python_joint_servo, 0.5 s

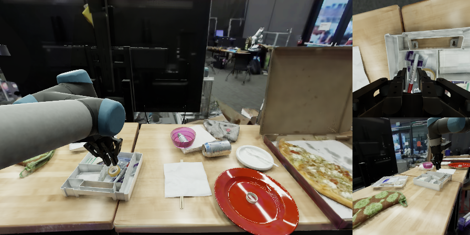R joints -176 -106 122 -109 -102 -189, 362 112 108, 5 -20 -98, -22 95 -21, 19. Camera 15 -242 518, 83 29 -47, 34 -94 3
arm.servo_j([-3.065, -1.843, 2.135, -1.897, -1.777, -3.291])
arm.gripper.move(0.019)

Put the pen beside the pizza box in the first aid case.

arm.servo_j([-3.060, -1.875, 2.039, -1.774, -1.778, -3.286])
